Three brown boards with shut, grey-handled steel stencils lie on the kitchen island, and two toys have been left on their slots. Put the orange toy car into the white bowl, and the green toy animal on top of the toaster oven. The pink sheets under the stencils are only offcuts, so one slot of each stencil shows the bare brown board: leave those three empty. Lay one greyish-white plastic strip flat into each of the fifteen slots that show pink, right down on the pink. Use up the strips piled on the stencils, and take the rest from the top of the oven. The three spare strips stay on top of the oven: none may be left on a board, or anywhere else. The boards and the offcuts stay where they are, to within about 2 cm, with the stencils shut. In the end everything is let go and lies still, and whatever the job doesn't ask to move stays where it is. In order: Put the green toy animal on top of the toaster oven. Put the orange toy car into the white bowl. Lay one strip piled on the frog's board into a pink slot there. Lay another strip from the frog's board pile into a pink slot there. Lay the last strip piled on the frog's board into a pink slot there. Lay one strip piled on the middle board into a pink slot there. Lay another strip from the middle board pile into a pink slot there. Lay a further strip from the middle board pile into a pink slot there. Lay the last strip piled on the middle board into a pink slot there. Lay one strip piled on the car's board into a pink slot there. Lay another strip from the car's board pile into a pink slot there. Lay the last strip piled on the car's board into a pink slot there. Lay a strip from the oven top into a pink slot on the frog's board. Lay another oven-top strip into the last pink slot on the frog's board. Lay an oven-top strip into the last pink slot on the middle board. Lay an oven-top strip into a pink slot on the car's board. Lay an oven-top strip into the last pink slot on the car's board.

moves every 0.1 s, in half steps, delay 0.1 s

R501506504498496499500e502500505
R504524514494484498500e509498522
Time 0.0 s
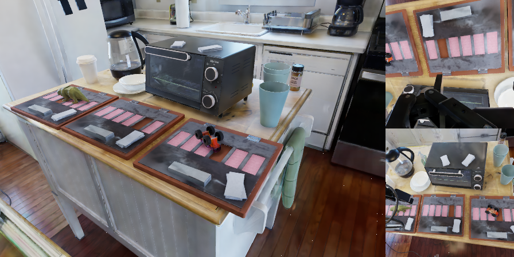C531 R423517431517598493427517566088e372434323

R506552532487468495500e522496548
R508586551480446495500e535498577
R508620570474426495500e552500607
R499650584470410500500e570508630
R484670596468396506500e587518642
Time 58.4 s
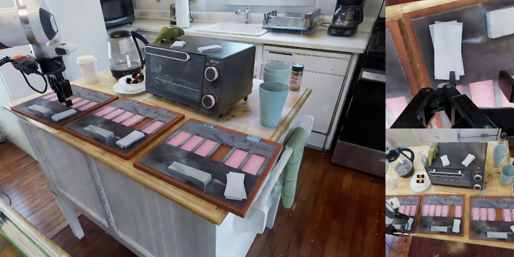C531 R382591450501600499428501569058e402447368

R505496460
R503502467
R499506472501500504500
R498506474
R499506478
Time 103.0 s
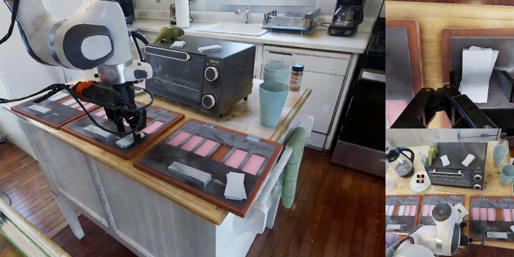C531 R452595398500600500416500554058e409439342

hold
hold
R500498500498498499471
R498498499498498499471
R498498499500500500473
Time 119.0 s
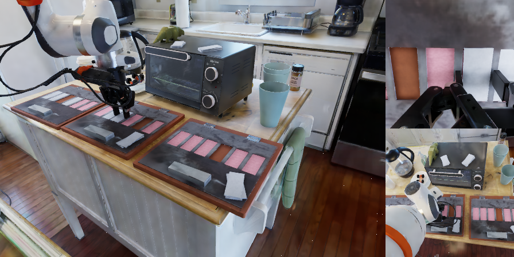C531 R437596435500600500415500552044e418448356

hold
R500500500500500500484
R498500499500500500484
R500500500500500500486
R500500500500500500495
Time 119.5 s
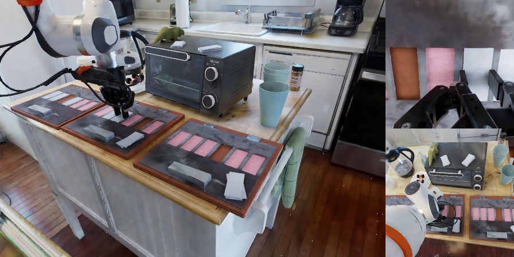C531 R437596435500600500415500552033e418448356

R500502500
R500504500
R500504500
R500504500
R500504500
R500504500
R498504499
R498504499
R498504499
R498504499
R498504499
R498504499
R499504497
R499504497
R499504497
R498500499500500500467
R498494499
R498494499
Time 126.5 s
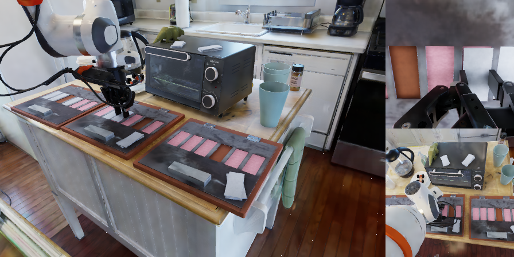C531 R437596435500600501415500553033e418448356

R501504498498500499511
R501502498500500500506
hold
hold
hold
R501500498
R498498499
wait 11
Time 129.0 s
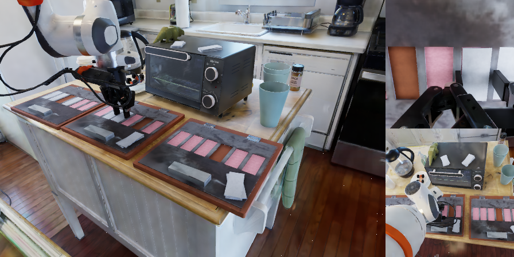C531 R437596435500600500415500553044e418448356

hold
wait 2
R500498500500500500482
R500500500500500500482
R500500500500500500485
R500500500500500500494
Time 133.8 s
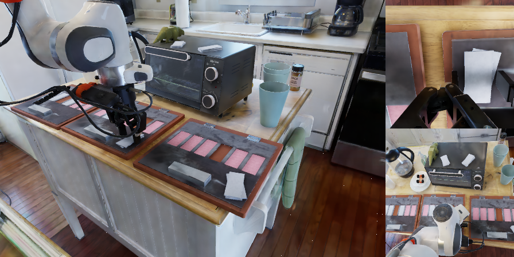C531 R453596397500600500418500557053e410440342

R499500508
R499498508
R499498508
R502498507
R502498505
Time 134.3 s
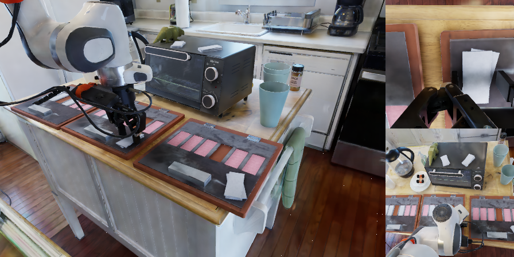C531 R452596397500600500418500557053e411440342

R502500505
R499500502
hold
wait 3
R500500500500496500493
R501502498500490500493
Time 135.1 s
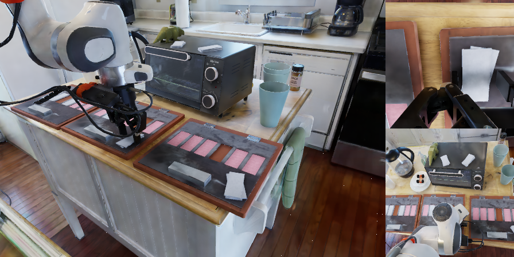C531 R453596398500600500418500557052e411440342

R500502500500490500478
R501502498500490500483
R501502498500492500486
R501502498500494500495
R501502496499494502500
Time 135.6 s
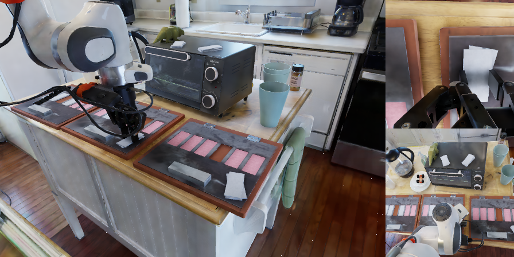C531 R452596398500600500417500555033e411440342

R501502496499494502500
hold
hold
R501502496
R501502496
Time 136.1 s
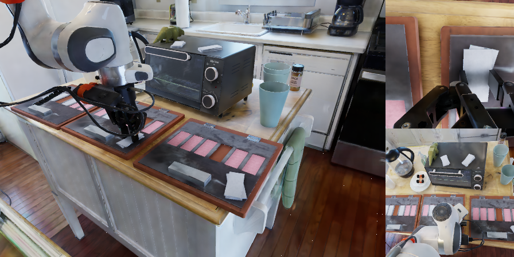C531 R452596398500600500415500553033e411440342

R499502496
R499502496
R499502496
hold
hold
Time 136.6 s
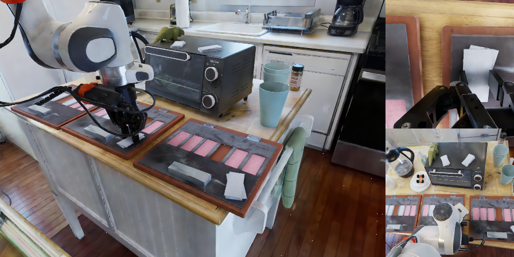C531 R453596398500600500415500552033e412440342

hold
hold
R496488499500500500467
R496476501
R492460523
R491444545499502497490
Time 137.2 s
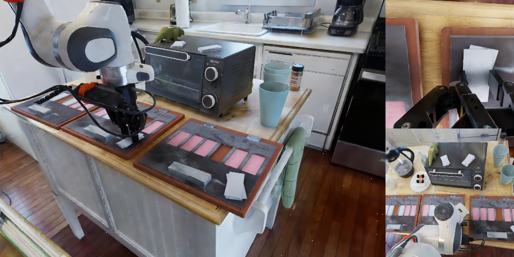C531 R452596398498600501415498553033e412440341

R492442571498502493490
R494446587499500491490
R498460567499502491490
R494474574499504491490
R491482582498506493490
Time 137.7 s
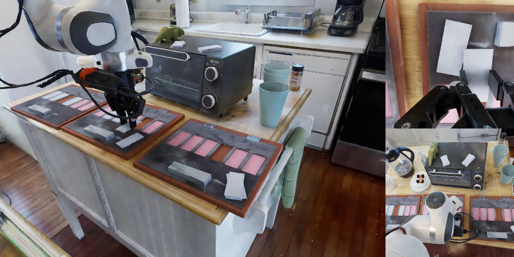C531 R450590409497600500415497552033e409439343

R490492592500504494490
R490500592500504494490
R496506581500504494490
R501506558499504496490
R504514544499504496490
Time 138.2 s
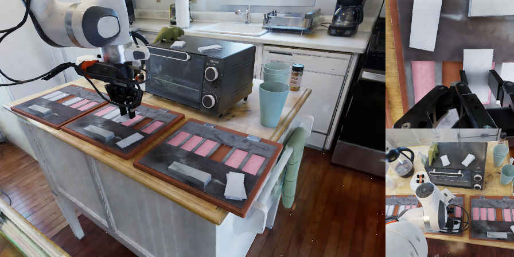C531 R446589422498600500415498553033e412442347

R507516534500504494490
R506518532500504494490
R504516531502504494490
R504514531502504494490
R505508529503504492490
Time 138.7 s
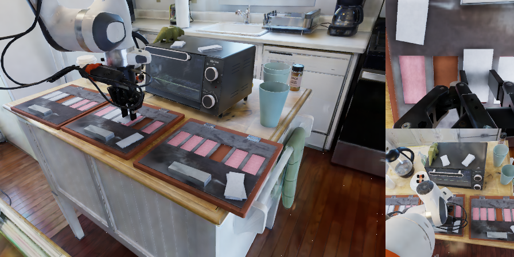C531 R446593425497600499415498553033e417445349

R506510525503504492490
R507510522503502492490
R508510520503502492490
R508506520503502491490
R507500522505502491490
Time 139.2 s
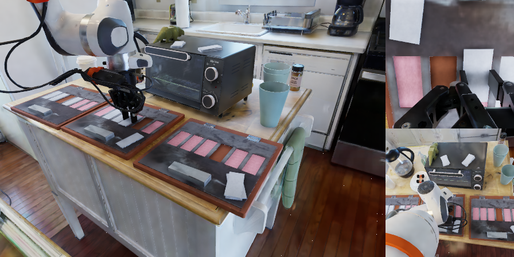C531 R446596426496600498416498554033e420447351

R506498521505502491490
R504498518504504493490
R504498518504504493490
R504498518504504493490
R502496518504502493490
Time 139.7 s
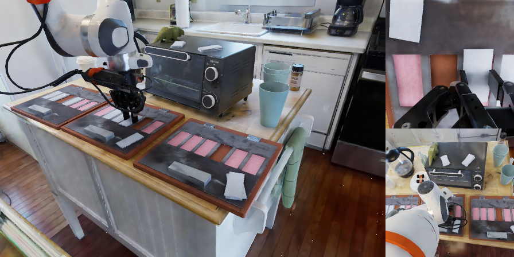C531 R446596427497600498416499554033e420447352

R502496511
R502496507
R504496501
R505496498
R503496497
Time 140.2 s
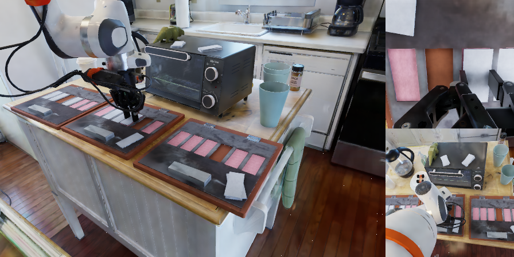C531 R446596429500600500416500555033e420447353

R501496496
R501496498
R499496497
R499496497
R499498497
R499498497
R499498497
R499498497500500500514
R499500497500500500511
R499502497500500500511
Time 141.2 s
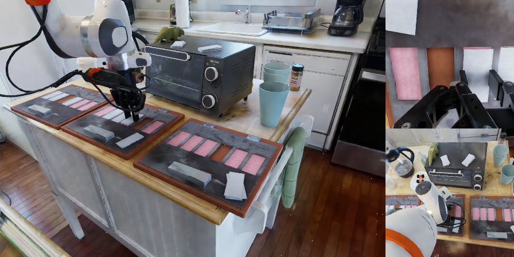C531 R447596429500600500416500555036e420447353

R497502497500500500506
R497502497
R497502497
R497502497
hold
hold
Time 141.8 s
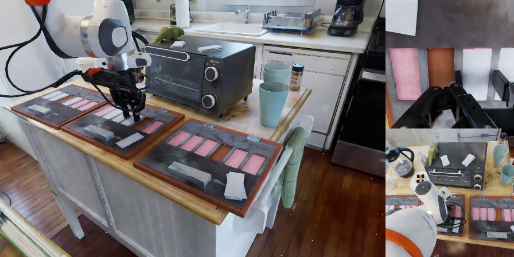C531 R447596429500600500416500555045e420447353

hold
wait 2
R503486499500502500509
R503474497500502500509
R507460475500506500507
R507448449499510502500
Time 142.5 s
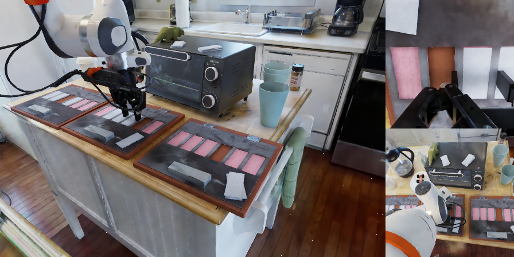C531 R447595429501600501417500555054e418446352

R510454421497510503500
R513464401497510503500
R512478392496508501500
R510488391497508501500
R508498401499508502500
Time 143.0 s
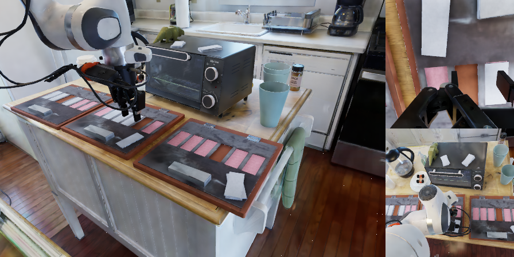C531 R450589415501600500422501562054e410441346

R508502416501506503500
R506504432502504501500
R503502461
R500508475
R501514485501500503500
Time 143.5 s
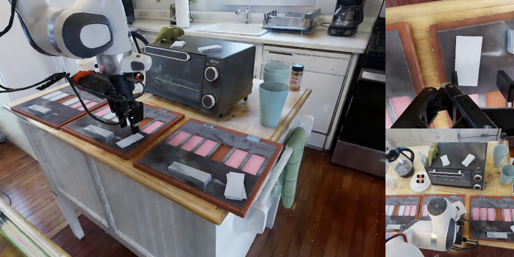C531 R452590401501600499425501567054e405438342

R503518486
R506520487
R506522494504500501500
R503522499
R501526504
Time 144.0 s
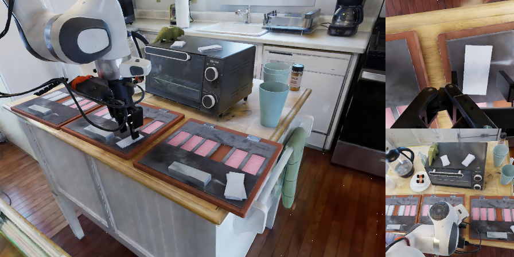C531 R453592397502600499426502567054e406438342

R499528508
R498528512
R497522516
R496518518
R498512518
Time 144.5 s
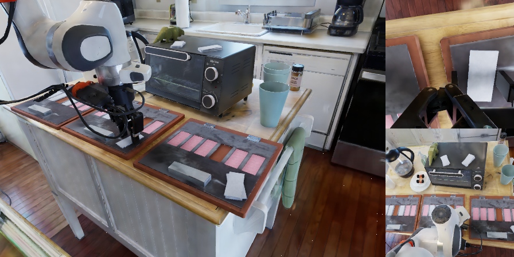C531 R453595396502600500426502567054e409439341

R500510517
R500508517
R501508515
R501508515
R504506514
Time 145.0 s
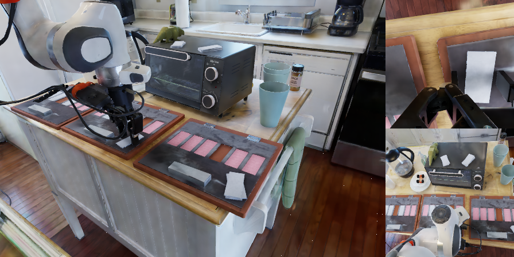C531 R452596396501600500426501567054e410439342

R503504510
R502502505
hold
hold
R499498496
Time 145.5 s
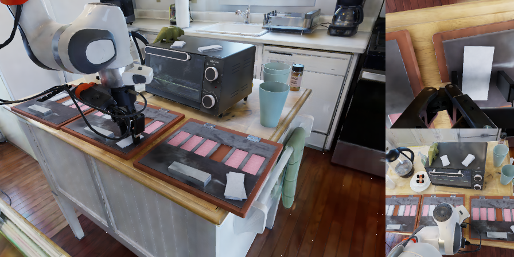C531 R452597398500600501426499567054e412440342

R499498496
R499498496
R499498496
R499498496
R499498496
R499498496
R499498497498500499476
R499498497498500499476
R499498497498500499478
R499498497498500499487
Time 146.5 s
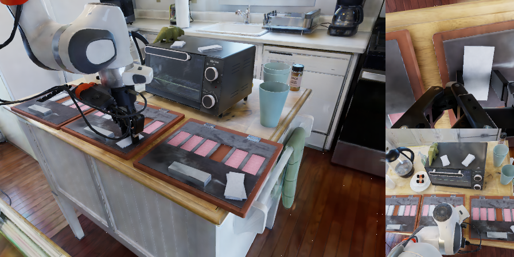C531 R453597398500600501426500567038e412440342

hold
hold
hold
hold
hold
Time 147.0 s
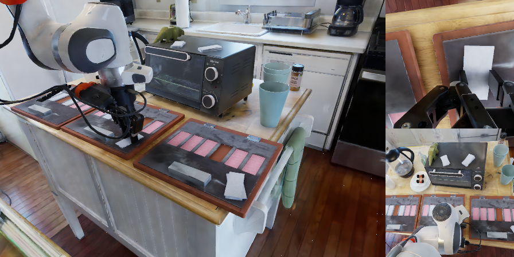C531 R452596398500600500426500567033e411440342

R500486500500498500467
R502474501
R514456520500492500490
R528440537502486501490
R546446558502482501490
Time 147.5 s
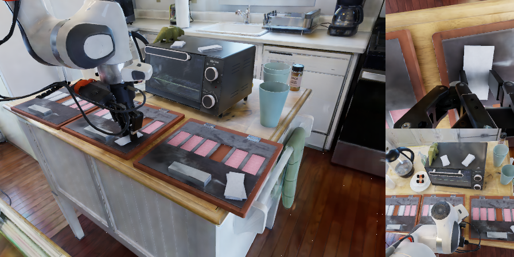C531 R452594399500600499425501566033e409439342

R558460571502480501490
R561484576503482503490
R554504576504482506490
R545518572504484508490
R531524553504488508490
